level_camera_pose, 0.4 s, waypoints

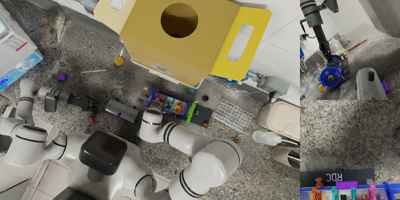R 30 817 66, 8 97 24, -94 0 33, 11. L -281 879 63, 94 22 -26, -34 55 -76, 24. Camera 933, 0 99 11, 100 0 0
R508704266508597524406500533011 L430720266594522474466555424024

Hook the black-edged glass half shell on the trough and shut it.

R508704266508597524406500533010 L439720262594522474466555424030
